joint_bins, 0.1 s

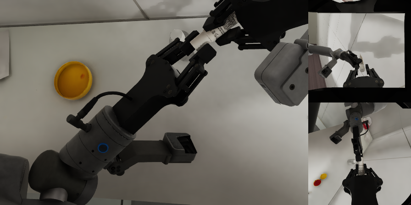R joints 71 69 -84 -98 14 -45 44, 365 -117 195, -4 84 -54, 47 50 73, 18. L joints -45 37 104 -113 119 44 -27, 347 -94 186, 67 -73 15, 69 53 -49, 29. Camera 160 -194 701, 21 28 -94, 7 -96 -27

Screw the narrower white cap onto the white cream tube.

128 126 128 134 129 123 130 0 129 134 130 123 132 130 128 104
